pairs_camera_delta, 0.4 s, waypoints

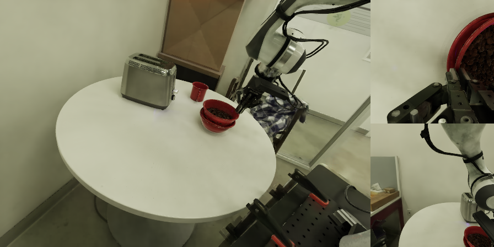R 235 -55 804, -42 75 52, -91 -32 -27, 7. Camera 455, 23 -80 -56

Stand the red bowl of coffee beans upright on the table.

position x=+2 y=-25 z=-26 rotation rx=-0.5 ry=+0.4 rz=+0.0 grip=-7
